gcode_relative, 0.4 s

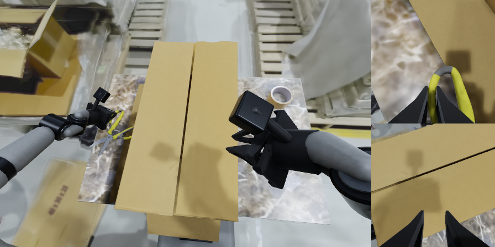R 319 -74 394, 27 62 -73, 91 -41 0, 25. L 526 356 80, 53 -28 -80, -50 -87 -3, 10. Camera 212 -12 729, 40 9 -91, 7 -99 -7

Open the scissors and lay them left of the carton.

T1 G91 G1 X0.0 Y0.0 Z0.0 A0.0 B0.0 C0.0 S25.1
T2 G91 G1 X2.6 Y-2.8 Z-29.2 A-0.3 B-0.3 C1.4 S0.0
